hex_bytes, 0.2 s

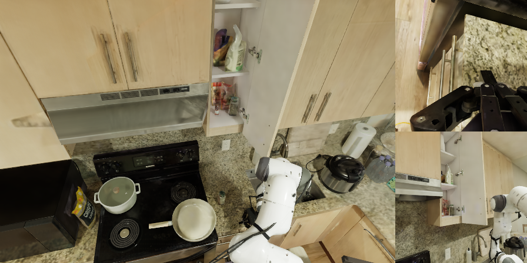R 283 1358 671, -61 78 14, -23 -35 91, 1. Camera 1463, 0 65 76, 100 0 0

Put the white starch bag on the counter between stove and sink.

99293B5E38AA760961FF2
